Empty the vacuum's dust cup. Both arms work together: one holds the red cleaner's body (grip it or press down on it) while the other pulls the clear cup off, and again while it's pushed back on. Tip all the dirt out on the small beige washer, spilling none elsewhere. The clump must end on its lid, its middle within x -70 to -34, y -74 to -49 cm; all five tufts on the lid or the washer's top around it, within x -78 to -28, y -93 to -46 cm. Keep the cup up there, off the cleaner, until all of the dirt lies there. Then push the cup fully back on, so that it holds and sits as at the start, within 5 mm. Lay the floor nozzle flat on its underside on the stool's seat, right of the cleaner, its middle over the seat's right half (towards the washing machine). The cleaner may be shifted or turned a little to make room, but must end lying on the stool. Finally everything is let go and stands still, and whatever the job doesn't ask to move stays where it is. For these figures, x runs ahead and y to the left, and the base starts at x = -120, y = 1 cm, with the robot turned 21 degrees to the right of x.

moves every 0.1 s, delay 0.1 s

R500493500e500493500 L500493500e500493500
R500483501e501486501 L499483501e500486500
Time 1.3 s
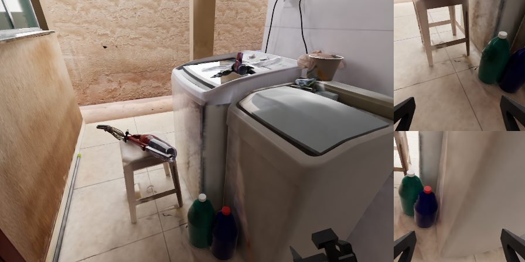C529 R574629328498538593595473513089e593649179 L454661328499538593600501500089e458648169 E500529

R500477501e501481502 L499476501e500480500
R500475501e501479502 L499474501e500479500
R500475501e501478502 L499474500e500478500
R500474502e501477502 L499474500e500477500
R500473502e501477502 L499474501e500477500
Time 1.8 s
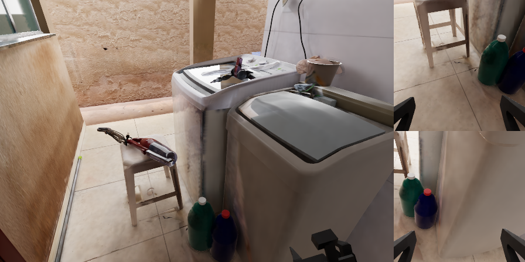C529 R573628328496538592595473515089e594648179 L453660326498538593600501502089e460647167 E500529

R500474501e501477502 L499474501e500477500
R500474501e501477501 L499475501e500477500
R500474501e501477502 L499475500e500477500
R500474501e501477502 L499475500e500477500
R500474501e501477502 L499475500e500477500
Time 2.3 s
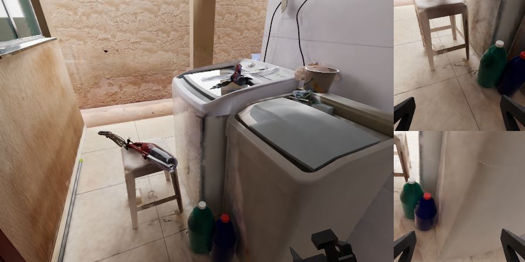C529 R576629328498538592595473514089e595648179 L456660328499538593600501500089e461648169 E500529

R500474502e501477502 L499474501e500477500
R500473502e501477502 L499474501e500477501
R500474501e501477501 L499475501e500477500
R500475501e501477501 L499475500e500477500
R500475501e501477501 L499475500e500477500
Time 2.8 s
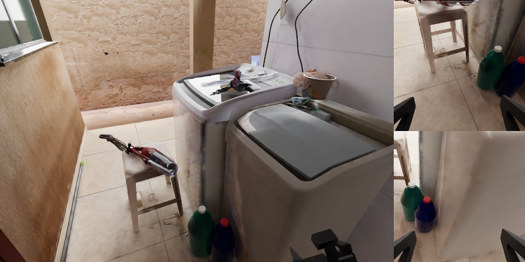C529 R573629327496538592595473515089e594649178 L453661325498538593600501502089e460648166 E500529

R500475501e501477501 L499475500e500477500
R500475501e501477501 L499475501e500477500
R500475501e501477501 L499475501e500477500
R500475501e501477501 L499476500e500477500
R500475501e501477501 L499476500e500477500
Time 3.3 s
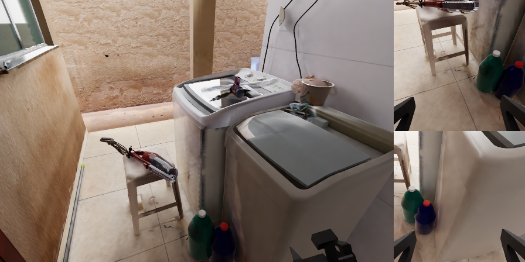C530 R574630327498538593595473513089e592650178 L453662327499538593600501500089e458649168 E500529

R500476500e500477500 L499476500e500477500
R500476500e500477500 L499476500e500477500
R500476500e500477500 L499476500e500477500
R500476500e500477500 L499476500e500477500
R500476500e500477500 L500476500e500477500
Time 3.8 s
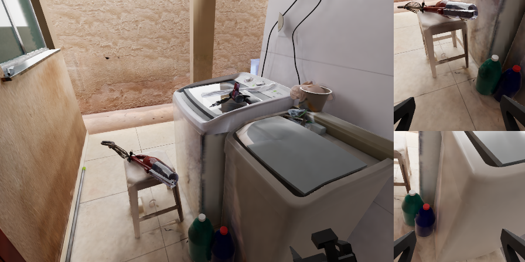C529 R574629328497538593595473514089e595649178 L454661326498538593600501501089e461648167 E500529

R500476500e500477500 L500476500e500477500
R500476500e501477500 L500476500e500477500
R500476500e501477500 L499477501e500477500
R500477500e500477500 L499477501e500477500
R500477500e500477500 L500477500e500477500
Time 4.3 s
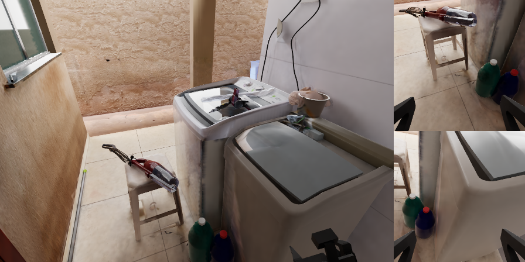C529 R578627330497538593595473514089e598648180 L457659328499538593600501501089e463647169 E500529

R499477500e500477500 L500477500e500477500
R500477500e500477500 L500478500e500477500
R500477500e500477500 L500477500e500477500
R500477500e500477500 L500477500e500477500
R500477500e500477500 L500477500e500477500
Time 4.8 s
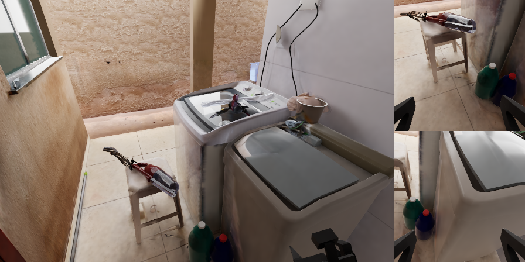C529 R573629328497538593595473514089e592650179 L453661328499538593600501501089e458649169 E500529

R500477500e500476500 L499477500e500476500
R500477500e500476500 L499477500e500476500
R500477500e500477500 L500477500e500477500
R500484500e500484500 L500485500e500484500
R500491500e500491500 L500492500e500491500
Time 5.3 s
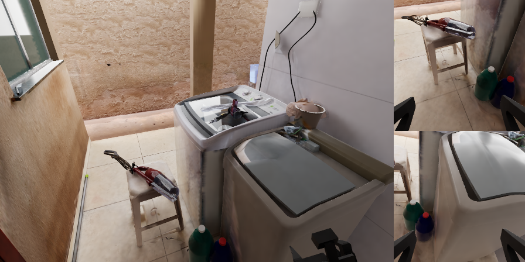C529 R575628329498538593595473513089e593649179 L455660329500538593600501500089e458648170 E500529

R500497500e500496500 L500497500e500496500
Re500498500 Le500498500
Re500498500 Le500498500
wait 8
L500498500
hold
R500498500
hold
hold
E599606
E599606
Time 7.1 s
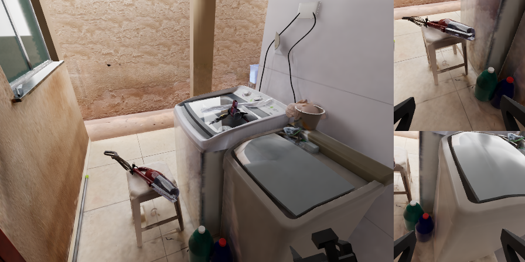C529 R573630328496537593595473514089e593651179 L452662326498537593600501501089e459650167 E502531

R500498500 E567564
E515513
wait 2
B504503498
R500498500 B508506495
B512509493
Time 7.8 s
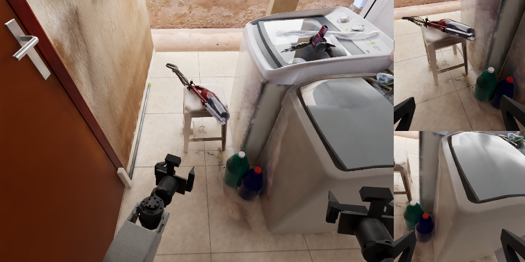C550 R599623297530537588594473480089e565644150 L486655338531537587594501466089e436643187 E520550

B515511492
B516512491
B516512491
B516513491
B516513491
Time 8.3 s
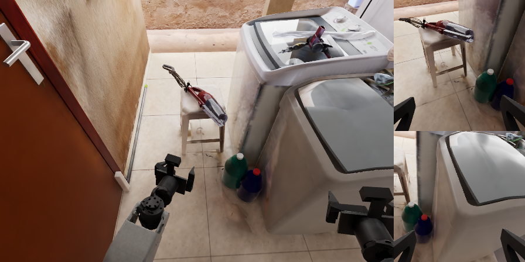C551 R601625299529537588594473480089e568646152 L487657339531537588594501467089e438645188 E520550

B516513491
B516513491
B516512491
B516512491
B516512491
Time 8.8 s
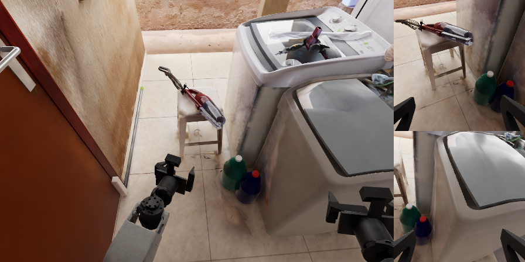C551 R601626297529537588594473480089e569647150 L488658337531537587594501466089e439646186 E520550

B516512491
B516513491
B516513490
B516513491
B516512491
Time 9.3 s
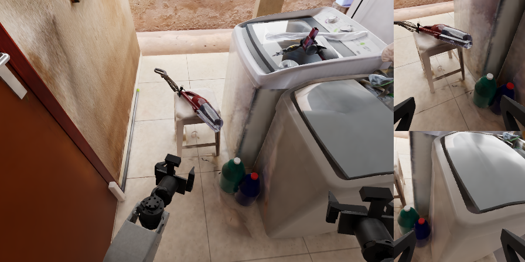C550 R600625298529537588594473480089e567646151 L487657338531537587594501466089e437645187 E520550

B516512491
B516512491
B516512491
B516513491
B516513491
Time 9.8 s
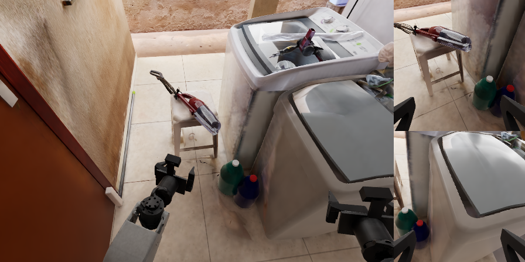C550 R599624297529537588594473480089e566645150 L485656337531537587594501466089e436644186 E520550

B516513491
B516513491
B516512491
B516512491
B516512491
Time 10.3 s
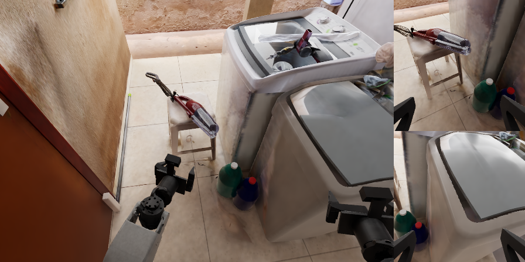C551 R598624297530537588594473480089e565645150 L485656338531537587594501466089e435644187 E520550

B516512491
B516513491
B516513491
B515513491
B515513491
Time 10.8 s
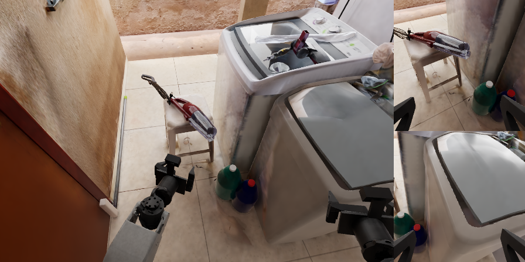C551 R602626302530537588594473480089e568647156 L489658344531537587594501466089e438646193 E520550

B516512490
B516512490
B516512491
B516513491
B516513491
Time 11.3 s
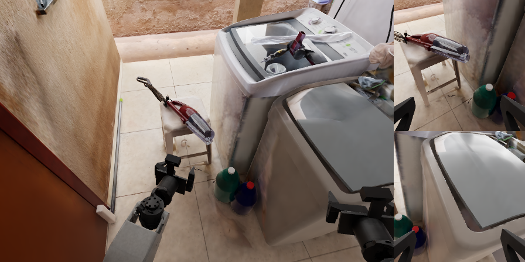C550 R595626300529537588594473481089e563647153 L481658340530537588594501467089e433646189 E520550

B516513491
B516513491
B516512491
B516512491
B516512491
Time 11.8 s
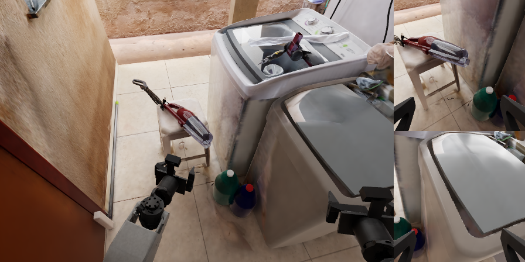C550 R599625302529537588594473480089e566646155 L486657343531537587594501466089e436645191 E520550

B515513491
B515513491
B515513491
B516513491
B516512491
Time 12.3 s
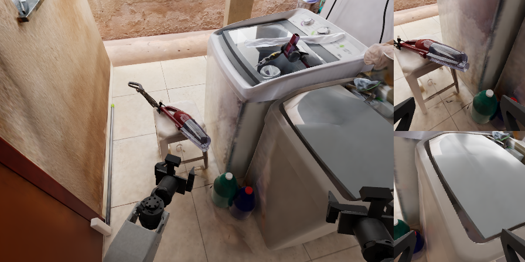C550 R599625302528537588594473481089e567646154 L485657341530537588594501467089e437645189 E520550

B516512491
B516512491
B516513491
B516513491
B516513491
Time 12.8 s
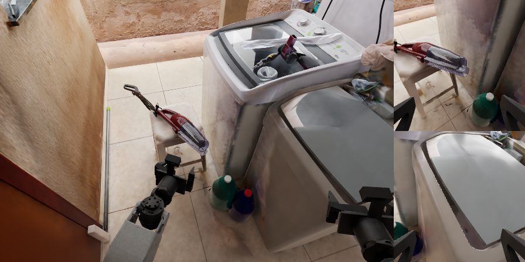C550 R599621302529537588594473480089e566642155 L486653342531537587594501466089e436641191 E520550

B516513491
B516513491
B516513491
B515512491
B515512490
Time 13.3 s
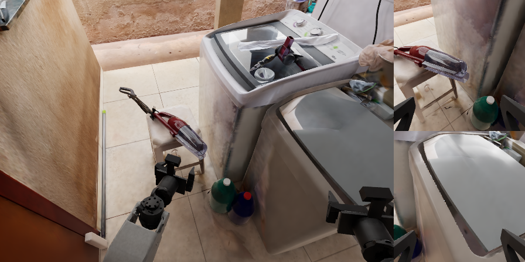C550 R599624299529537588594473480089e566645152 L485656339531537587594501466089e436644188 E520550

B515512491
B516513491
B516513491
B516513491
B516513490
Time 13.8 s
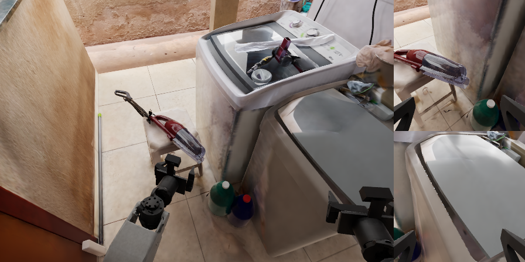C550 R601626301528537588594473481089e570646153 L488657340530537588594501467089e440645189 E520550

B516513491
B516512491
B516512491
B515512491
B515513491
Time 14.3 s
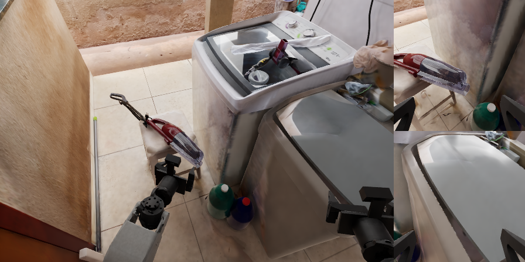C550 R600623301530537588594473480089e566644154 L487655342531537587594501466089e437643192 E520550

B515513491
B516513491
B516513491
B516513491
B516513491
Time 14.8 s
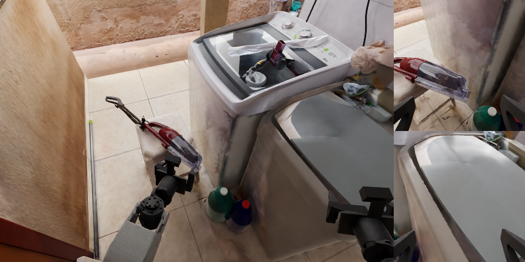C551 R602626300529537588594473480089e570647153 L489658340531537588594501467089e440646189 E520550

B516513491
B515512491
B515512491
B515512491
B516513491
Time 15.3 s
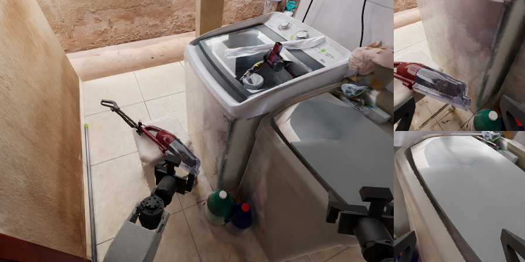C551 R603623298528537588594473481089e571644151 L489655338530537588594501467089e441643186 E520550

B516513491
B516513490
B516513491
B515513491
L500498500 B515513491
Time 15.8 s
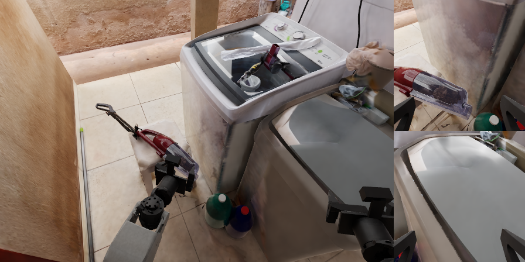C551 R604626296530537588594473479089e569647150 L492658338532537587594501465089e440646188 E520550

B515513491
B516513491
L500498500 B516512491
B516512491
B516512491
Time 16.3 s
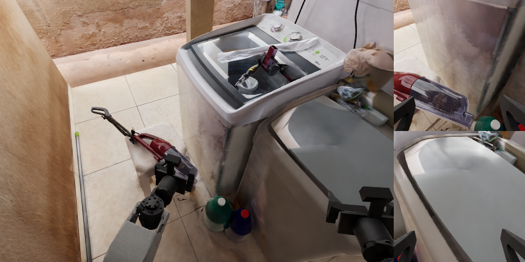C550 R599622295529537588594473480089e566643148 L486654336531537587594501466089e436642185 E520550

B515513491
B515513491
B515513490
B516513491
B516513491
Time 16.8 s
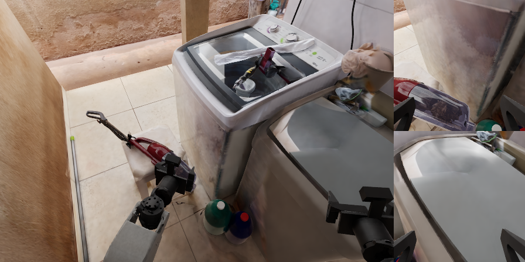C551 R605623303529537588594473481089e573644156 L491655342530537588594501467089e443643191 E520550

B516513491
B515513491
B515513491
B515513491
B511509493
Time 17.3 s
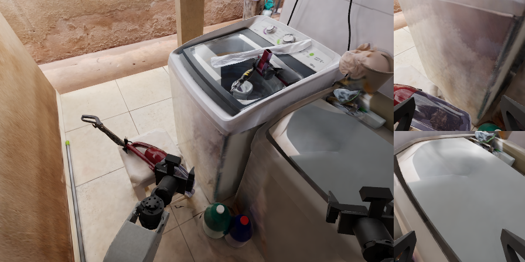C551 R601619302529537588594473480089e568640155 L488651343531537587594501466089e438639192 E520550

B508506496
B504504498
hold
hold
hold
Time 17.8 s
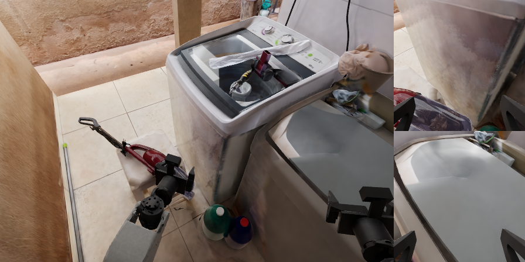C551 R600622299529537588594473480089e567643151 L487654339531537587594501466089e437642188 E520550

hold
R493499502501498497500 L493502501500500497476
R485500503502495495500 L485506502499499494476
R474502505502491491500 L473510503499498490487
R470505505502490489500 L469517502498498488500
R463506507503488487500 L464521502497498485500
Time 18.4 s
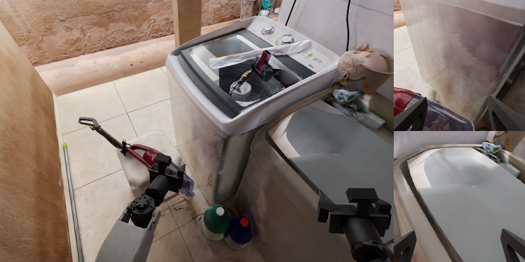C551 R592622300525532592593466487089e571641149 L480655341534534588594491467064e437642187 E520550

R460507508504487486500 L461523503497498484500
R459507508504486485500 L458523503498497483500e490496499
R460507508504487485500 L459523503497497483500e488496501
R461505509504487485500 L459523503497498484500
R460503510504487485500 L457521505498498485500
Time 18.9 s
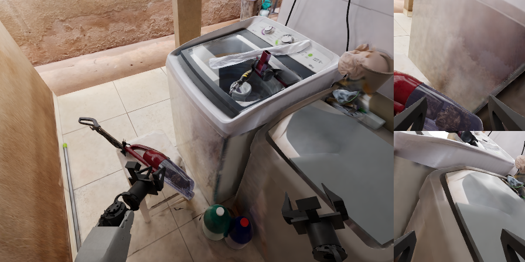C551 R571626304509521597584445504089e582637146 L461666342540526588588461472064e434641186 E520550

R461504510505486484500 L457521505498498484500
R461505510505486485500 L460521505498498483500
R463510511504487485500 L459520506498497483500
R463512511505487485500 L458520507498497484500
R463516512505486485500 L459520507498498484500
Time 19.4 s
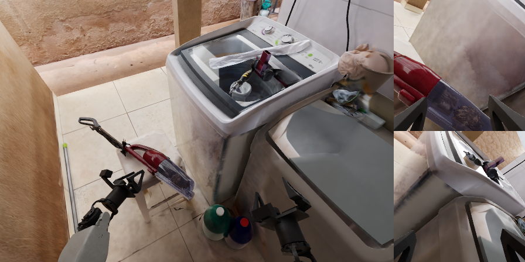C551 R549630308490513599565425516089e593637154 L440677343543516589573436476064e432642191 E520550

R465520512504486485500 L459520507498498483500
R467524512504487485500 L461520508497498483500
R468526512505487485500 L463521509497497484500
R469533513505487485500 L470520511496497484500
R471537514505487485500 L474520513496497483500
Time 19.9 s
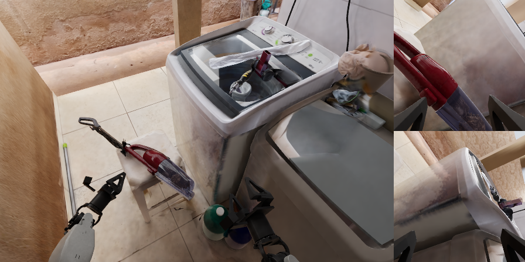C551 R530642312469510594539410522089e598639165 L421688346542507590552416482064e429645200 E520550

R473542515504487485500 L482521516495497483500
R474545515505487486500 L486522517495497484500
R475547515505488487500 L493521520494496485500
R477550515504488487500 L497521521493496485500
R477551515504488487500 L504521523493496485500
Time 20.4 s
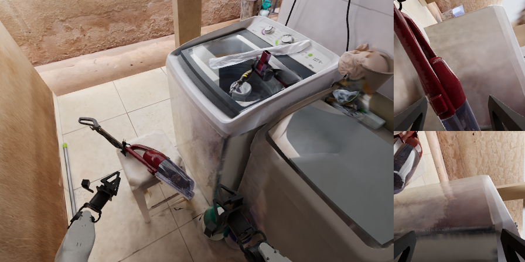C551 R516666317450513586510403520089e599642179 L413700353538504592527404493064e431648214 E520550

R478550516505488487500 L510521524492496485500
R478549517504490488500 L516522526491496485500
R478549518503491490500 L522522526491496485500
R481538517503493494500 L523520524492496487500
R485528515502496496500 L521516521494497488500
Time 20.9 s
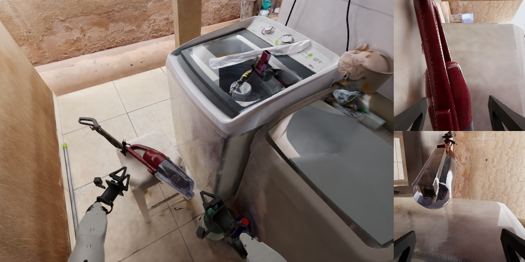C551 R505692323438519576487402514089e593645194 L418712364533510594503400509064e438651228 E520550

R490519512501498498500 L515512517495497490500
R491514511 L512511514495498493500
R493510508 L508506510497498495500e501498510
R494507506 L507504508498499496500e497498507
R496502502 L504502504
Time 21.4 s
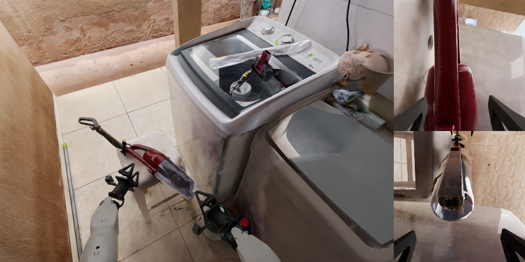C551 R501702328437520575484402512089e587647201 L425717371531512594488402517064e444651236 E520550

R498499501 L497501501
R499498500 L496497501
R499498500 L497497500
R499498500 L499498500
R499498500
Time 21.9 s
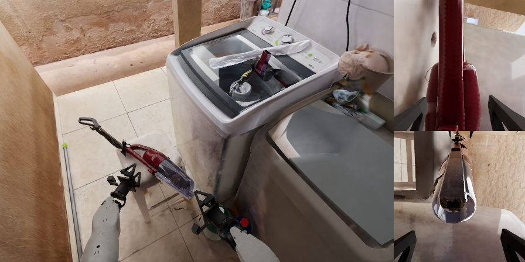C551 R500702328436520575484402512089e586647203 L426719371532513594487402518064e443651237 E520550

R499498500
R499498500 L500498500
R499498500
R499498500
R500498501
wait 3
R500498500
R495501507 L501501507
R490503514 L501504515499499501500
R486503519 L502504521
R484500520 L505501523500500502500
R485501519 L506499523
R486503518 L506500521
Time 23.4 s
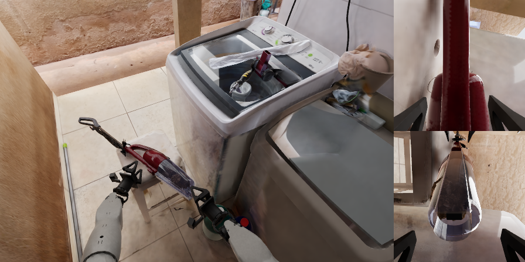C551 R495705335436520575484402512089e580648209 L426722378530515594489403519064e443650244 E520550

R486503517 L506501520
R485502517 L507501520
R488500514 L506499517
R490499510 L504497513
R495500505500501500460 L502498507500500500460
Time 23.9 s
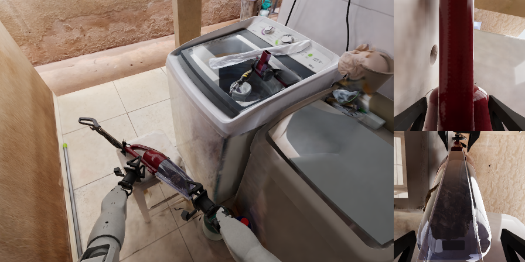C551 R489707342436519575484402512089e573648216 L428723386530515594489403519064e443648254 E520550

R499502501500501499460 L501501502500501500460
R500498500501500500460 L501501500500501500460
R500497501500500500460 L500497502501500500460
R500497501500500500460 L501496502501500500460
R500497501500501500460 L501496502501500500460
